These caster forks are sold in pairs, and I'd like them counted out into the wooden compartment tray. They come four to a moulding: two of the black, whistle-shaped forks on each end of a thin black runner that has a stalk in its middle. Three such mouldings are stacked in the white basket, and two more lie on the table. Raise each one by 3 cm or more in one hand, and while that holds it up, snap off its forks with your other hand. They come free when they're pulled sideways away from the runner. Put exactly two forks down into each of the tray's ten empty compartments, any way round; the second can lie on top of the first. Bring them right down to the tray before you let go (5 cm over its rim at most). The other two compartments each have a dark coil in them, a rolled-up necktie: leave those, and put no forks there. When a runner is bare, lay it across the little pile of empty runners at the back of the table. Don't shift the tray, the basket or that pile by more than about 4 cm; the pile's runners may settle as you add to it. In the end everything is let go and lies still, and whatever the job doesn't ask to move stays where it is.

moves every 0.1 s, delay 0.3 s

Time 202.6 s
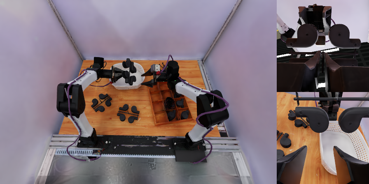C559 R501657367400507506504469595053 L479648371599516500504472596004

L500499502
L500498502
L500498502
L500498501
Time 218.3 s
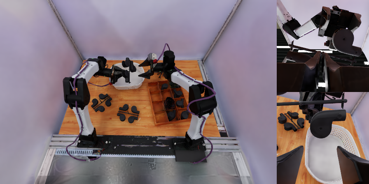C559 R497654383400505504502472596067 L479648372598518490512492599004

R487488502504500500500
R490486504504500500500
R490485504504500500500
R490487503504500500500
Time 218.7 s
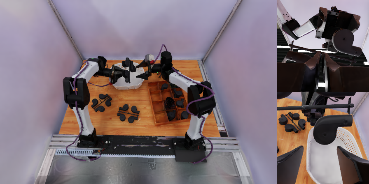C559 R493654381400506503501472596067 L479648372598518490512492599004

R490489502504500500500
R490490502504500500500
R493490503503500500500
R496490504503500500500
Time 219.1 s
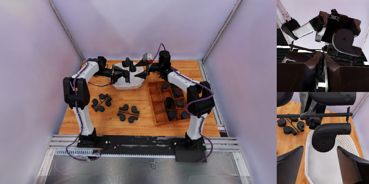C559 R490652381400506503502471596067 L479648372598518490512492599004

R498490504
R499491504
R499492503
R499492503
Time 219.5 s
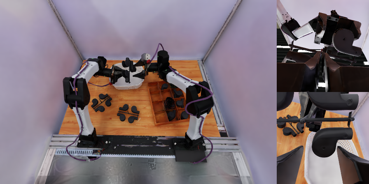C559 R488652381400506503501470595067 L479648372598518490512492599004

R499492502
R500495501
hold
hold
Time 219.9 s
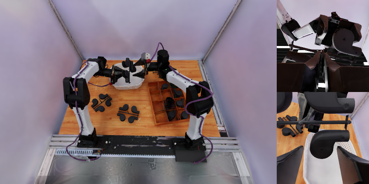C559 R488650382400506503501469595067 L479649372598519490512493599004

hold
hold
hold
R500499500500500500460
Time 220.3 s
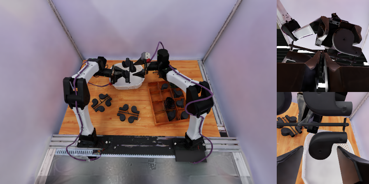C559 R488650382400506503501468595067 L479649372598519490512493599004

R500499500500500500460
R500499500500500500460
R500499500500500500460
R500499500500500500460
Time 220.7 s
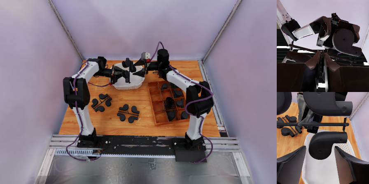C559 R488650382400506503501468595049 L479649372598519490512493599004

R500499499500500500460
hold
hold
R507510507
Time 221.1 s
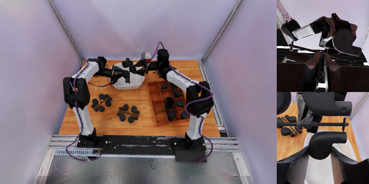C559 R488650382400506504502468595040 L479649372598519490512493599004

R514521514
R514522515
R519531520
R525537525 L500496500
R537543526497505494490 L499495500502501497497
R547549527495509489490 L500494500502501496497
R558552523492515481490 L500493500503501496496
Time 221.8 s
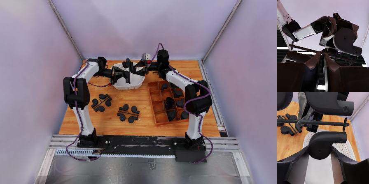C559 R488652383400504499498465593040 L479650372597521490512495599004

R561548517493517476490 L500494501502501497497
R549536500496513474490 L500496502
R543524490499510473490 L500498502
R545515487501507472490 L500502502
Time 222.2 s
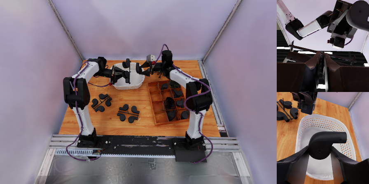C559 R500663390401513507502467594040 L479649371597520489513492599004

R547507487502505471490 L500505502497500500497
R551504490502501471490 L500505502
R553508488500499471490 L501506502
R552511485497495472490 L500506502
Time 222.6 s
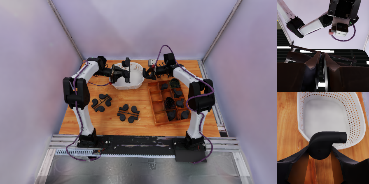C559 R511675389409539515503471596040 L479647371598518489513490599004

R550518483493492472490 L500505501
R547524482490489473490 L500503501
R545531481487487474490
R545533478485486474490
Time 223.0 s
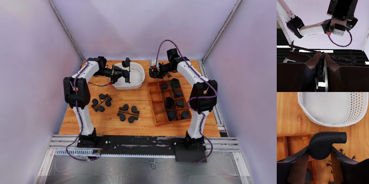C559 R524673389422561516494468594040 L479648372598518489513491599004

R544529477485486475490
R544528477485485475490
R542527476485486476490
R534523478487489482490
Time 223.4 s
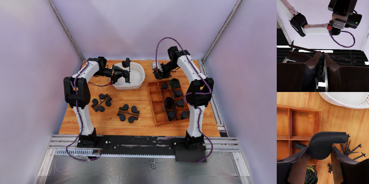C559 R535679388439579504477477594040 L479648372598518489513492599004

R527524480489493487490
R521523483491495491490
R517522488493497494490
R514525488493498495490
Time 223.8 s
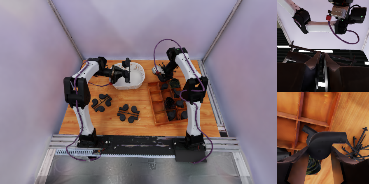C559 R543686386456590491461490592040 L479648372598518489513492599004

R512524489493499496490
R511523492494499497490
R510520494495500498490
R509520494495500498490
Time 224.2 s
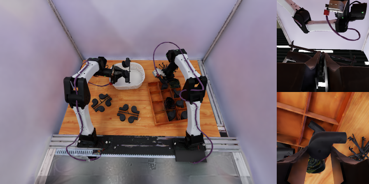C559 R546689384463592486457496590040 L479648372598518489513492599004

R509521493495500498490
R509520494495500498490
R508517494495500499490
R508514494496501499490
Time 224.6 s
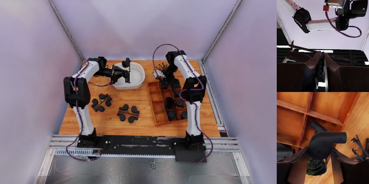C559 R547692384465592485456497590040 L479648372598518489513492599004

R507512493495501500490
R507511493495501500490
R507509493496501500490
R507509493496501500490
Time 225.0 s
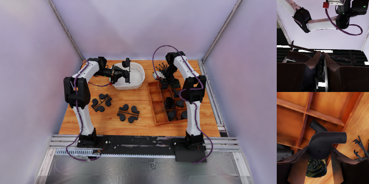C559 R548694384466593485455498589040 L479648372598518489513492599004

R506509493496501500490
R503505496
R500502498
R498501498
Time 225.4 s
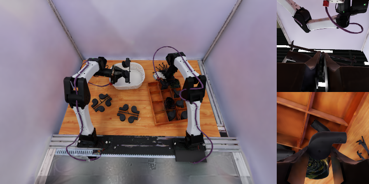C559 R549696383466593483456500590040 L479649372598518489513492599004

R498501498
R498501498
R498501499
R498500499
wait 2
R498499499
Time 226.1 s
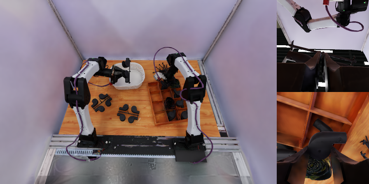C559 R550697382466592482456502590040 L479649372598518489513492599004

R498499499
R499498500
R499499500
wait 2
R498500499
R497502499
R498506499
R499511500
R499509502501500500514
R499505504502500500510
R499501505502500500510
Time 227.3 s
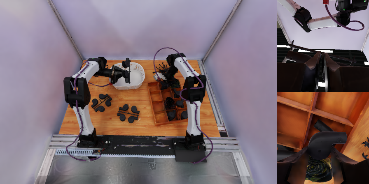C559 R550698381466592480456503590040 L479649372598518489513492599004

R499501504
R499501503
R499501503
R499484503
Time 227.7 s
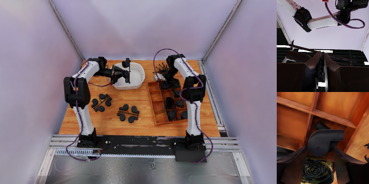C559 R550700381466592480456503590051 L479649372598518489513492599004

R498467502501501501500
R488447497504504505500
R479435489504507510500
R469435477504510515500
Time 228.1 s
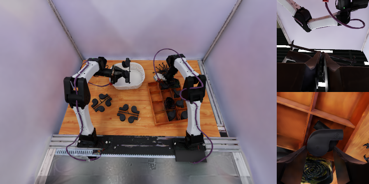C559 R550699382466592481456502590051 L479649372598518489513492599004

R460426475508512519500
R469438480509510516500
R466442486511511518500
R463449490511513519500
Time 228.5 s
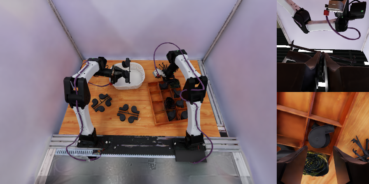C559 R545687381458590485460496592051 L479649372598518489513492599004

R457452488510514522500
R451443487513514525500
R447433489514513528500
R446428490514512530500
